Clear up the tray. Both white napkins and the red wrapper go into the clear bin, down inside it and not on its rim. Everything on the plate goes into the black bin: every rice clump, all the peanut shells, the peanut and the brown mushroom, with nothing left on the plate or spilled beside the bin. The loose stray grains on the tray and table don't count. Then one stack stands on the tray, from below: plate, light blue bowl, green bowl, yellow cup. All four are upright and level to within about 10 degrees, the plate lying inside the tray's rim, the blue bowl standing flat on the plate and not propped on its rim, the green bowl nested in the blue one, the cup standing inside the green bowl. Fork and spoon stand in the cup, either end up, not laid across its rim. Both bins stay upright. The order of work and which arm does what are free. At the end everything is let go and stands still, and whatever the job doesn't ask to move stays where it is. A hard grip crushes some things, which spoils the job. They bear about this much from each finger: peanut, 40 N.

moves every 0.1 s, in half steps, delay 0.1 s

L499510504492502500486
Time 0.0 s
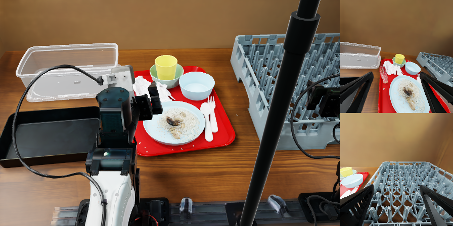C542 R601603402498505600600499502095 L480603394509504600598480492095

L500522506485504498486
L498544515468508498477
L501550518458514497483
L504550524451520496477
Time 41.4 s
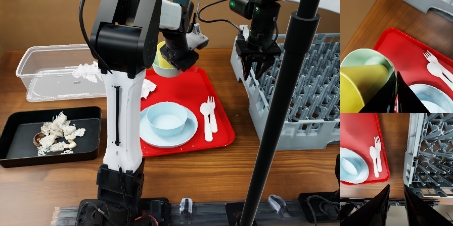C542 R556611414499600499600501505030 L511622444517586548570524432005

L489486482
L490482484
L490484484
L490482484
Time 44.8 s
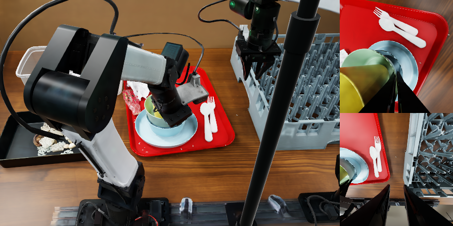C542 R556611414499600499600501505030 L507634397523590538551522417005

L506514498496504499517
L506512498496504499512
L504508499
L504504499
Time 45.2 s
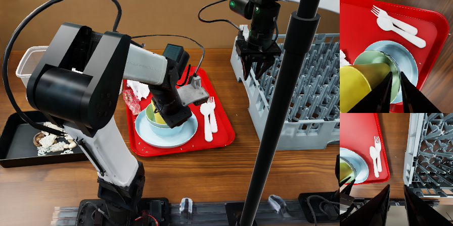C542 R556611414499600499600501505030 L507635397524590536550521416019

hold
hold
hold
hold
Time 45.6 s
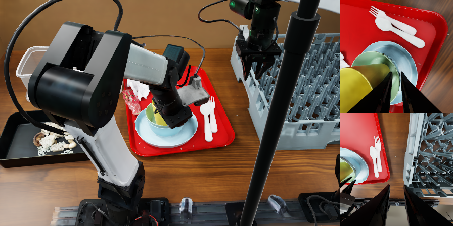C542 R556611414499600499600501505030 L508636397525590536549520415019

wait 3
L503478512507500496500
L508456523515500494500
L509446518513500494500
L508436514511500495500
L508418506506500498500
L510404497504500499500
L509394502505494497505
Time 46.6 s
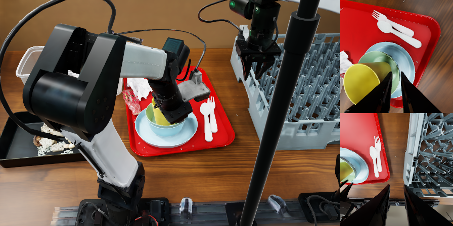C542 R556611414500600499600501505030 L508628395524591533548518414019

L506394507507490496505
L495414526509470494509
L484432541511452493508
L471452555510434491510
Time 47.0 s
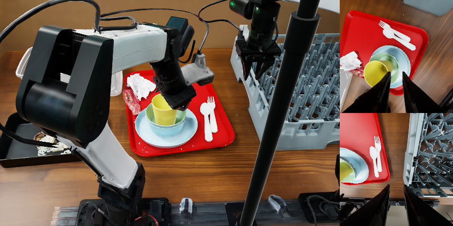C542 R556611414500600499600501505030 L509617397524590536555518419028

L461464564510422491507
L456472569510416491510
L452470577512412491508
L449466580514410490511
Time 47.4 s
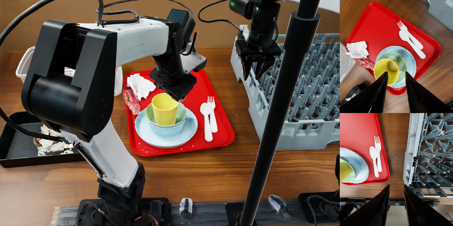C542 R556611414500600499600501505030 L506616403515589543577517439038

L449466580516408490508
L446468578516408490512
L446468578516408490509
L443478581516408490516
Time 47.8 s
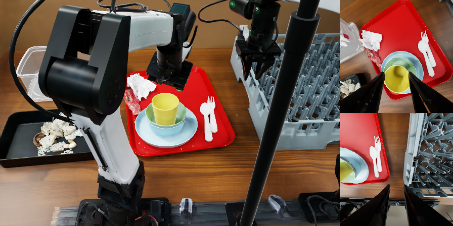C542 R556611414500600499600501505030 L500615415497588548597514480053

L441488582516408490513
L439502582514408490517
L439506582512408491512
L437510583513408493517
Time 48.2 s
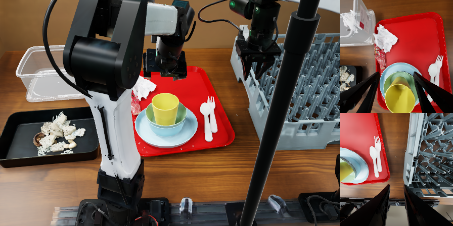C542 R556611414500600499600501505030 L494618426483587546598510516072

L437510581513408493513
L438512578513410493514
L440510578515412494509
L448504563515426496505
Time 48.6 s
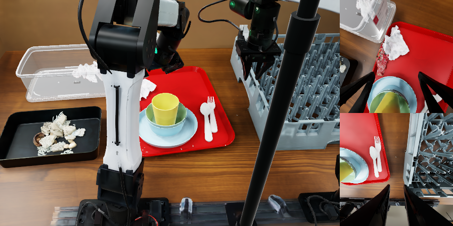C542 R556611414500600499600501505030 L487625439468589534580506559092

L457498551514440498500
L467488531513460501500
L475482521511474503500
L478480510508484506500
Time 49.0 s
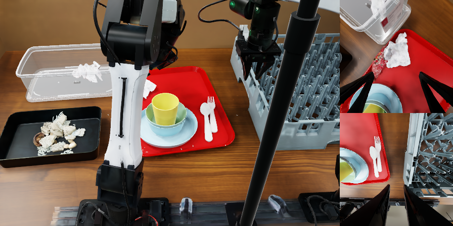C542 R556611414500600499600501505030 L484627444464589529566502575092

L480482509506488507500
L480482509504490507500
L480484509504492507500
L483486507504494507500
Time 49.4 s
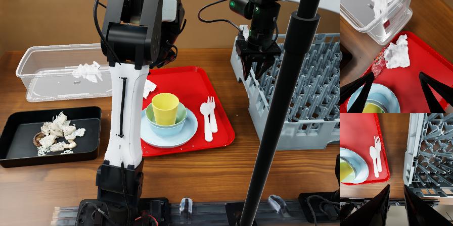C542 R556611414500600499600501505030 L483626445463588529564501577092

L488492503503496505500
L494496502
hold
hold
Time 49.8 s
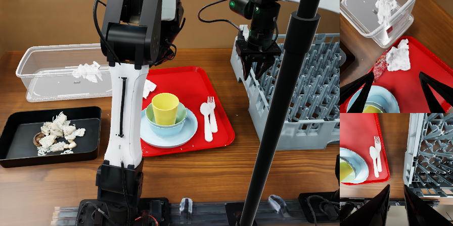C542 R556611414500600499600501505030 L481625445460587530562502578092

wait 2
L499502504
L494506510
L489518520499498498500
L485530529499496498500
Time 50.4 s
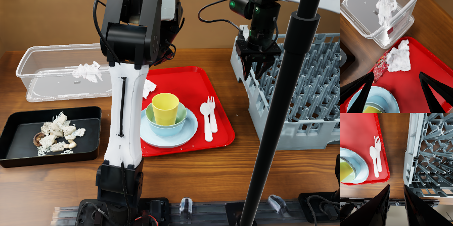C542 R556611414500600499600501505030 L480625446459587530562502579092

L487546528499494498500
L488556526499492498500
L489556520499492498500
L488552518502494499500
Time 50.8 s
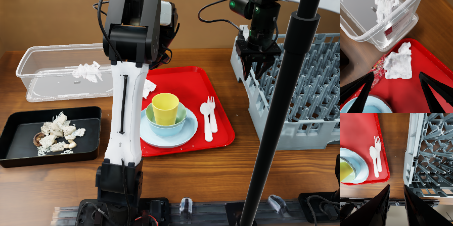C542 R556611414500600499600501505030 L477634450458587526558504581092

L486546516
L484546510
L488546501
L490546492492502500500
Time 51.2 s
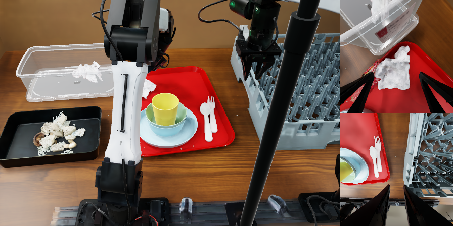C542 R556611414500600499600501505030 L475637454458586529556499583092

L494538487492502500500
L498530486494504500500
L501524487494504500500
L503522487492504500500
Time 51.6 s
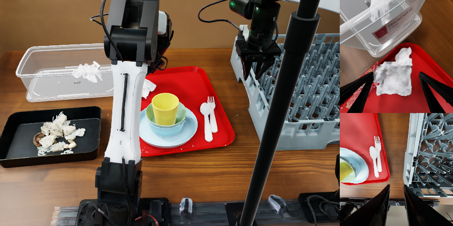C542 R556611414500600499600501505030 L474640454458586528555499584092

L503520487494504500460
L503520487494504500460
L503520487494504500460
L502512493496502499476
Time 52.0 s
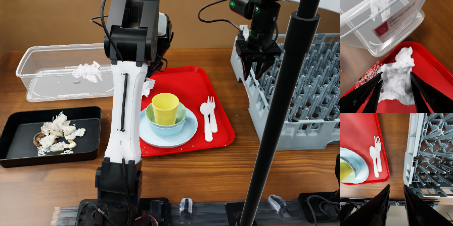C542 R556611414500600499600501505030 L473641454457586528556501583046

L506514492495502497485
L509514494495502497495
L506514492495502497495
L507514494497502497495
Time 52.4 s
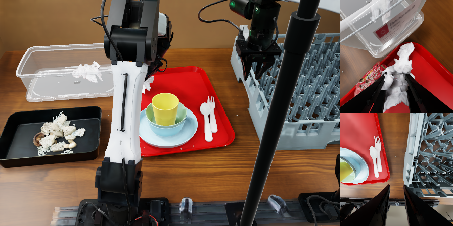C542 R556611414500600499600501505030 L473641454457586528556501583036

L507512494497502497505
L506512492
L506484500503502497500
L506456507509502496500
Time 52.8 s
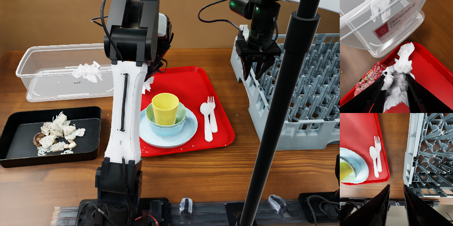C542 R556611414500600499600501505030 L473641454457586528556501583036

L507432513515502496500
L509410518521502494500
L507404511515500496500
L505400505510500499500
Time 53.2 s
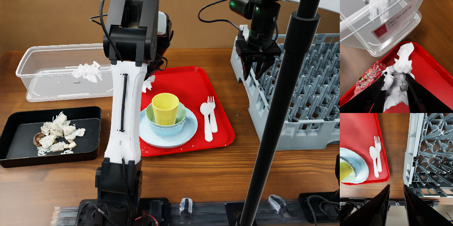C542 R556611414500600499600501505030 L474639453460587529557499582035

L510380499505498503500
L518356504507498502500
L522340513515498502500
L527340518521498501500
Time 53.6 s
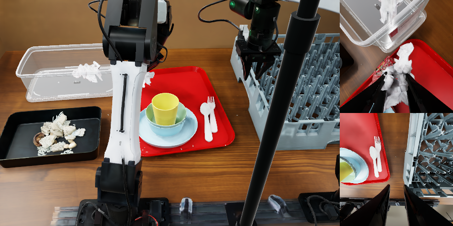C542 R556611414500600499600501505030 L475628448459589519557509581035

L508354537525498502500
L484368556529496501500
L470400558527496501500
L463438549518496504500
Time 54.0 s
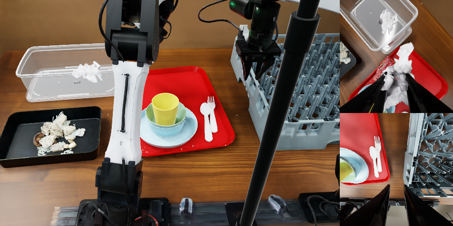C542 R556611414500600499600501505030 L476610454460588528557500582035

L470466529510498506500
L482472519507500504500
L492468510507500504500
L492464510509498504500
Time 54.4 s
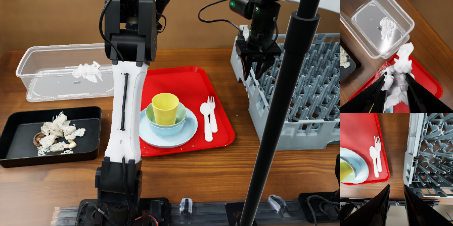C542 R556611414500600499600501505030 L473610456460588526557501582035

L492466510509498504500
L492466510511498503500
L492472508509498504500
L493478504507498504500
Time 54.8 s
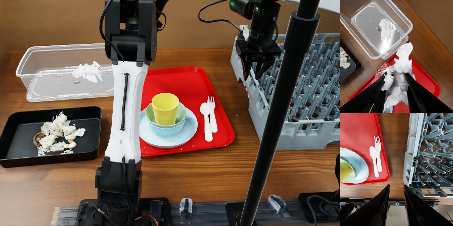C542 R556611414500600499600501505030 L473609457460587528557500582035

L493478504507498504500
L494482502
L497484503
L499486502
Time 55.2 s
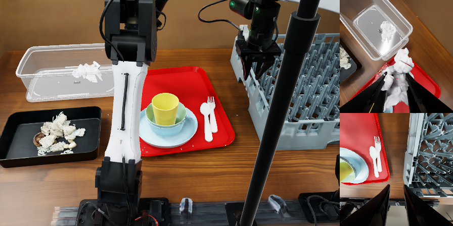C542 R556611414500600499600501505030 L473608457458586528557501582035

L501486502
L500488500
L502488499
L502490499
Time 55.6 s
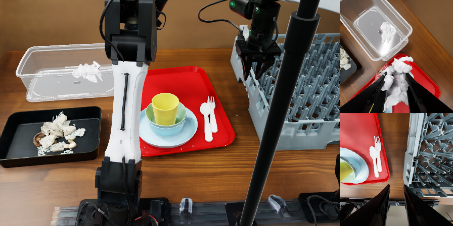C542 R556611414500600499600501505030 L472608458458586529557500582035

L502490499
L500492500
hold
hold
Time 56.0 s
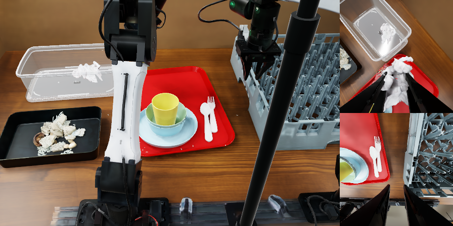C542 R556611414500600499600501505030 L472606457458586530557499582035

hold
L482502501498504501500
L463502501499510502500
L419502501497520505500
L388510490490530509500
